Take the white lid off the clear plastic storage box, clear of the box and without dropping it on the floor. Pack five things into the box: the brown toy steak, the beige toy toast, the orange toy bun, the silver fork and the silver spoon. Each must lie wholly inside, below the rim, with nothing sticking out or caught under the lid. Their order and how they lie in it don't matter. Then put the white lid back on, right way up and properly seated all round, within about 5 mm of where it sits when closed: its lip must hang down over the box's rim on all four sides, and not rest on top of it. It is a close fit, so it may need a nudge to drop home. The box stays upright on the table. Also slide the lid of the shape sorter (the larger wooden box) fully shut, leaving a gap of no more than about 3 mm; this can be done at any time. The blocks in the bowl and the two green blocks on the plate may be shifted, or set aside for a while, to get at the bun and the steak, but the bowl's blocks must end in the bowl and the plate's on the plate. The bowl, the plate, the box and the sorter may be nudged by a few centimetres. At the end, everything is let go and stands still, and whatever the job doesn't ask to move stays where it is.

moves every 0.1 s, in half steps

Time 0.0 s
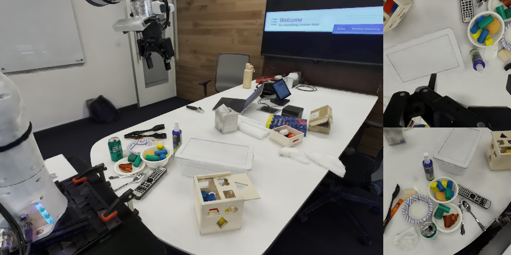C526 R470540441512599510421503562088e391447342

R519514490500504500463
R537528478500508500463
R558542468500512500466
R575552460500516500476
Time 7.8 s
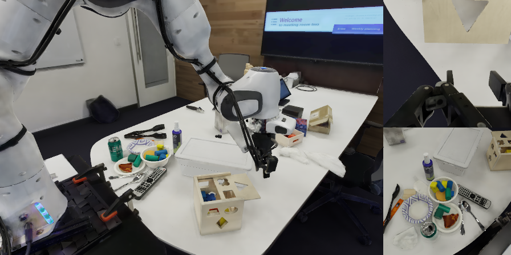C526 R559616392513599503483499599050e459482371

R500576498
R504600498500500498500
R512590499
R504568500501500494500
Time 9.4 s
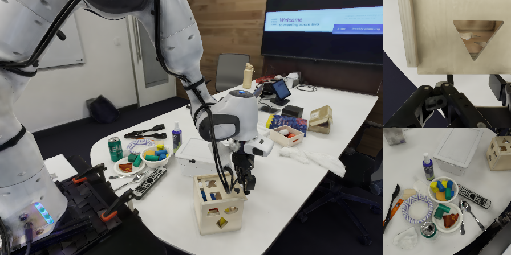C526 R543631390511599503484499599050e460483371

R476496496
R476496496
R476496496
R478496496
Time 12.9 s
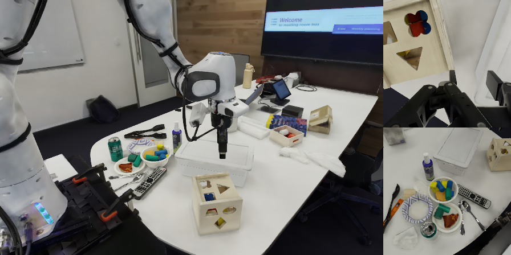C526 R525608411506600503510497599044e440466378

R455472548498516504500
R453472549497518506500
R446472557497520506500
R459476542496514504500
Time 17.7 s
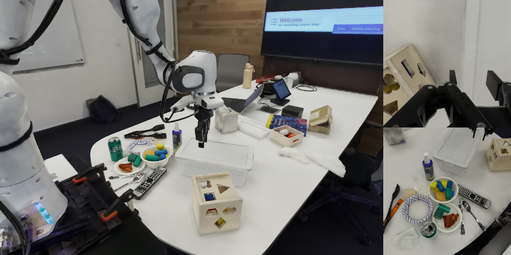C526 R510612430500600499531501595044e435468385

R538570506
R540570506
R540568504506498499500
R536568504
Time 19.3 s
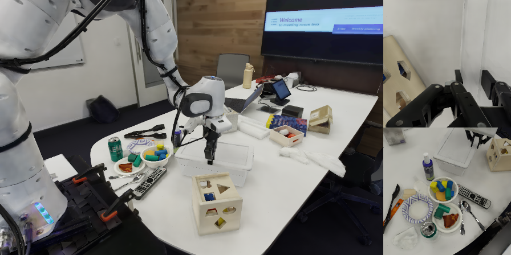C526 R518631430501600502531498595028e447482392

R497506494498500502470
R495506493498500502476
R495506493498500502477
R495506493498500502477
R495506493498500502478
R495506493
R495506493
R495506493
R495506493
R495490493
R495476493
R495456493
R495436493
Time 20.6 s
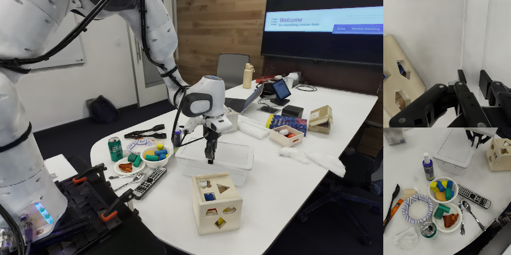C526 R518631430501600502530498595024e447482392

R495438493
R491444493
R487456491
R483468488
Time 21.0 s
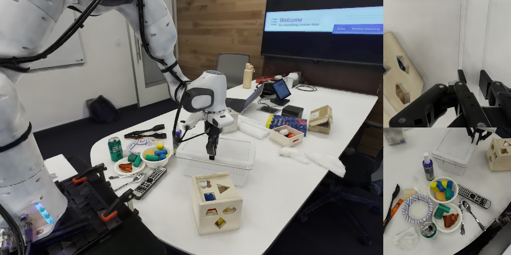C526 R520626431501600503531497595024e445480390

R483474486
R483474486
R487474489
R491478493
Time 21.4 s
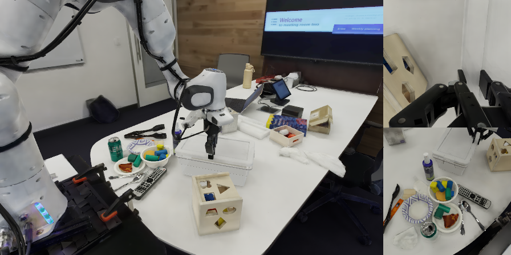C526 R518625430500600502530498595024e444478390

R494488495
R496496498
hold
R502506500
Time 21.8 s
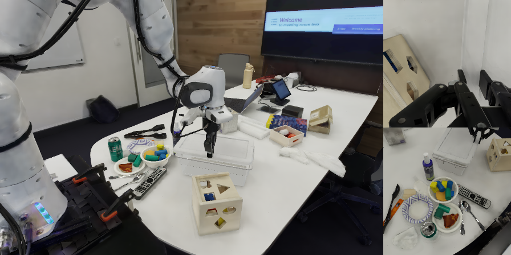C526 R517622429500600501530499595024e443476389

R504506502
R506504503
R506504503
R506504503
R506504503
R506504503
R506504503
R506504503
R506504503
R506504503
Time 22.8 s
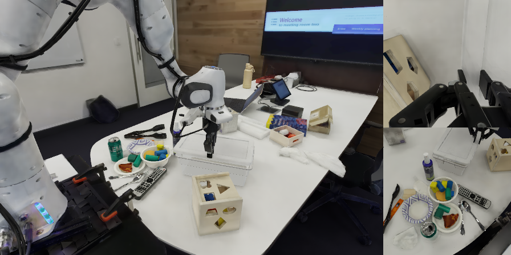C526 R517622429500600501530500595024e443477389

R504504502
R504504502
hold
hold
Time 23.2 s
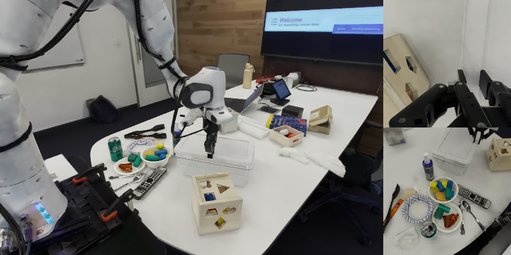C526 R518623429500600500530500595024e443477390

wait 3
R498474498
R498450496502496500490
R497438468502494500490
R490430441500490500490
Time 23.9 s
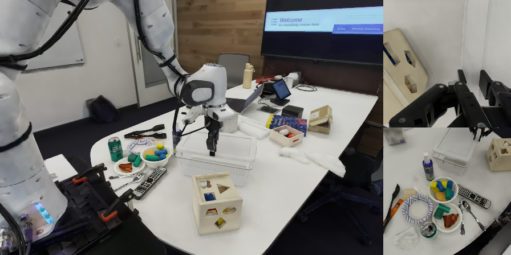C526 R520619429502600501530499595024e443476388

R482436424500488504490
R472454407499488506490
R468468398501488506490
R467480392501488506490
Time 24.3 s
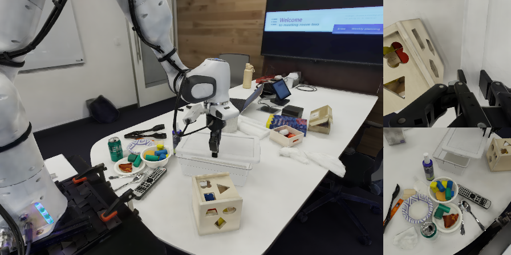C526 R521615419502600500527499596024e441471383

R470484420502490504490
R474486423502488502490
R476486423504488500490
R477488411504488500490
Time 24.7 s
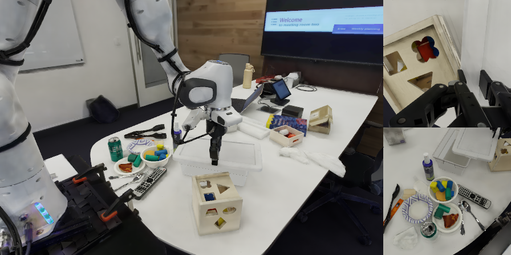C526 R519615405500600499523501597024e441468378

R479486429504490500490
R480484425504490500490
R480484421504488498490
R479486411504488498490
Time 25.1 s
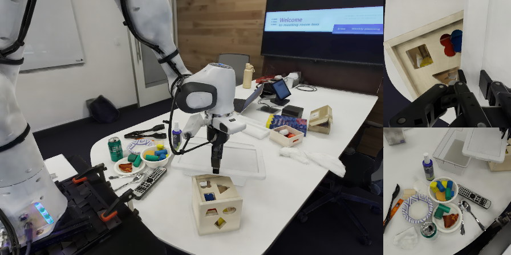C526 R519615393500600500520500598024e442466373

R479486429504490498490
R477486427504490500490
R478486423504488500490
R479486413504488500490
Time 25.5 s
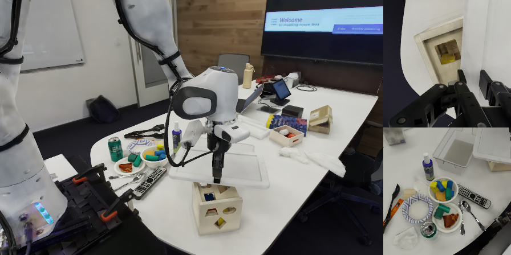C526 R519615381500600500517501599024e442465369

R481486434504490498490
R481490430504490498490
R481496434504490498490
R479498433504490498490
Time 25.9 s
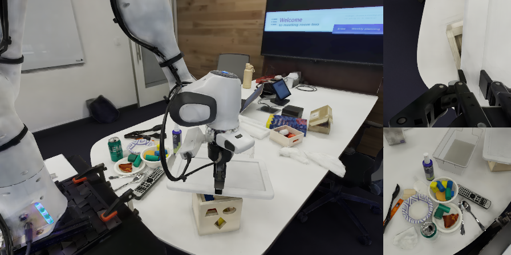C526 R519616370500600499514501599024e443464364

R480498446504492498490
R481508468504494498490
R483514488504496498490
R484520500504496498490
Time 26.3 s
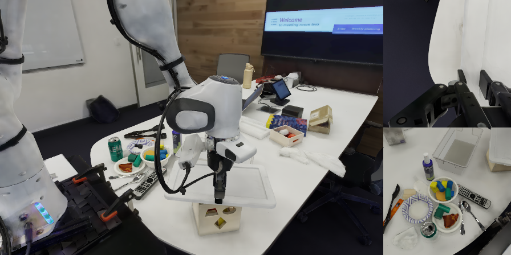C526 R518617364500600499512501599024e444464362

R487526505504496500490
R490526503
R492526501
R496524502
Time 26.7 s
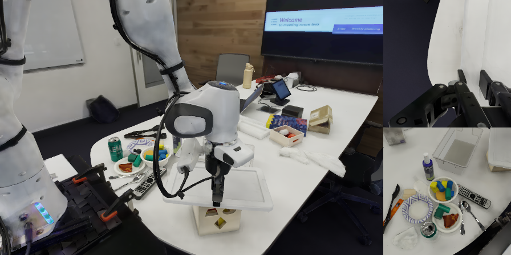C526 R516621364499600499511501599024e446465363

R498522502
R500520502
R500514502
R500512504
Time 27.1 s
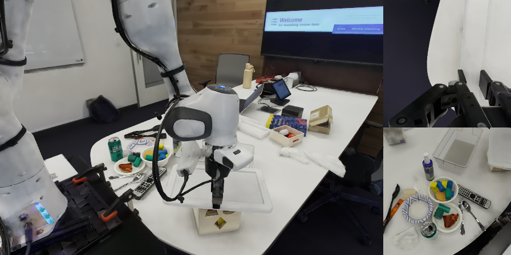C526 R516622364500600499511501599024e447466363

R500510504504498498527
R498510504504498498527
R498510504504498498526
R498508502504498500518
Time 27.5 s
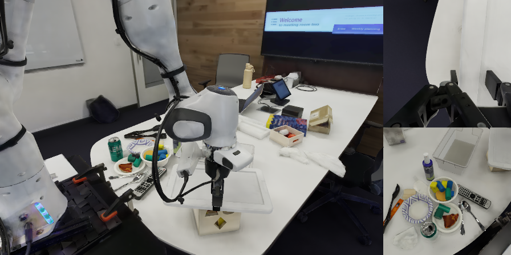C526 R516623364500600500511500599046e448467363

R498506500504498500509
hold
hold
hold
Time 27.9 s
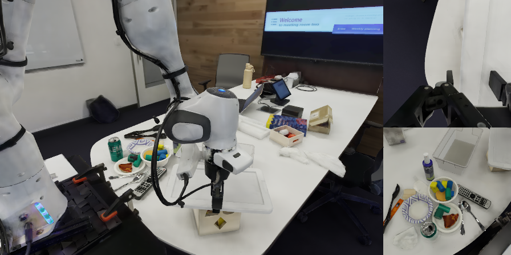C526 R516624364500600501510499599051e448467362

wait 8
R498474500
R498448500
R489410507498492504470
R475376511497484508470
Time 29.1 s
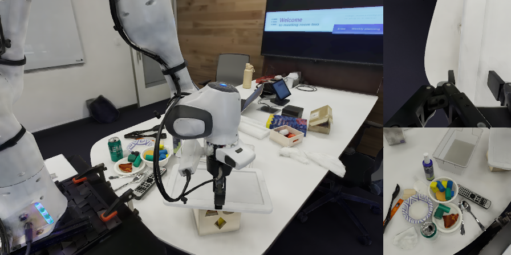C526 R518619365501600501508499600042e445465361

R445394530497480510474
R419424544497480512483
R396460549495482512493
R410484533495488510500
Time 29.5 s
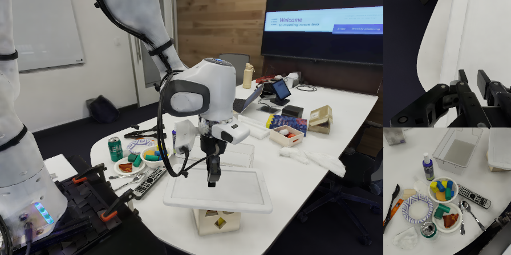C526 R511608372497600501497499600021e435458360

R412492533493488509500
R412492535493486509500
R405490542493484509500
R422486534495488508500
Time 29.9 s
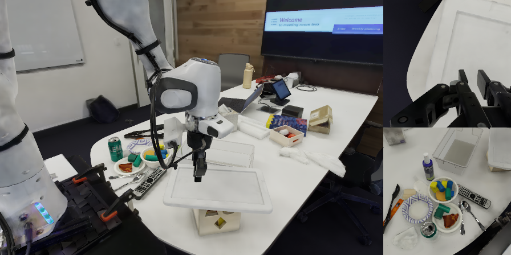C526 R502609377494600499490500599021e432456361

R420484536495488508500
R416484535495486508500
R405486542495484510500
R420486532495488508500
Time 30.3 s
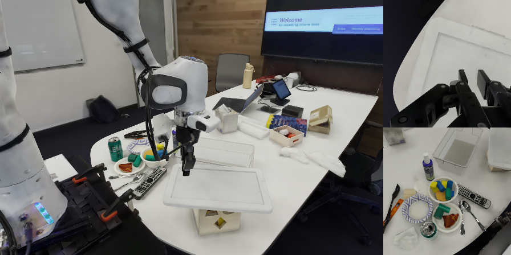C526 R492609385491600498481500598021e428454362

R420486532495488508500
R416486533493486507500
R407486539493484509500
R425486528493488507500
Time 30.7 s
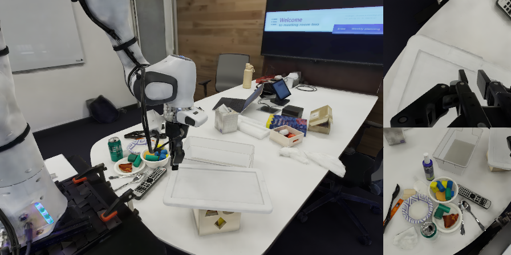C526 R482609392488599497473500596021e424453362

R422486530493488507500
R420486532493488507500
R410486537493484507500
R427488527493488505500
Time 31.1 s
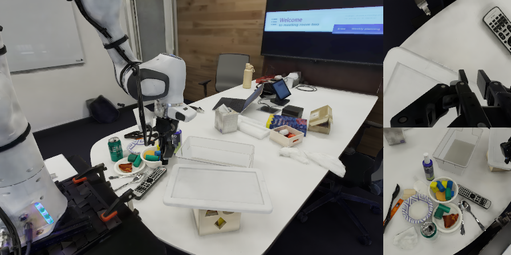C526 R473608399486599495465500594021e421452363

R425488528493488505500
R421488528493488507500
R412488535493486507500
R427488527493490507500
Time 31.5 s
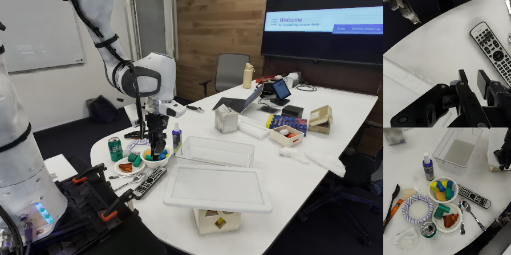C526 R465608405484598493459500591021e419452365

R425488528493490507500
R420488532493488507500
R411488539493486507500
R429488527493490505500
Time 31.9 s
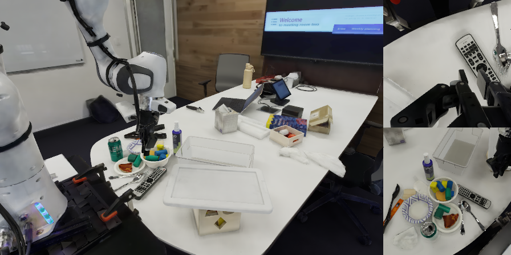C526 R453608413482598490450500587021e416452367

R427488529493490507500
R426488531493490507500
R418488538493486507500
R435488529493490505500
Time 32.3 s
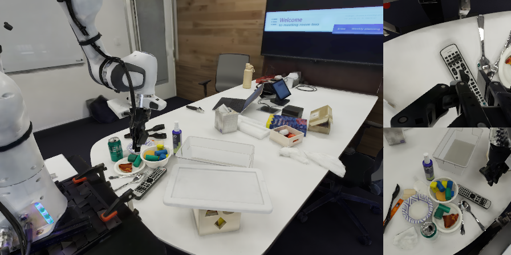C526 R444608419480597488443499582021e414452369

R434502531493488507500
R434516531493486509500
R430530539491484509500
R445528526491488509500
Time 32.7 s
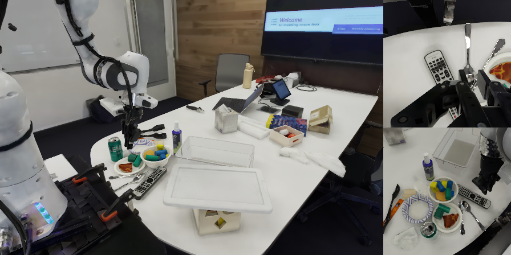C526 R434609425479597485437498578021e414453372

R458550520493492507500
R470570515493498505500
R474588515
R479574512
